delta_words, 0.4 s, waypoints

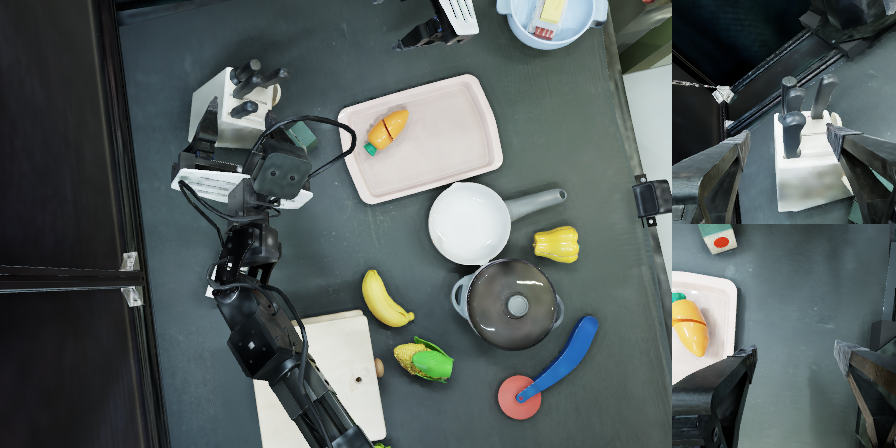R 70 670 334, -59 79 -17, -34 -6 94, 60. L -110 608 192, -5 27 96, 86 50 -10, 60. Camera 776, 0 99 10, 100 0 0

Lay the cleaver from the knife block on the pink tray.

R tipaway 0 L right 5 near 1 tipaway 0 close 59
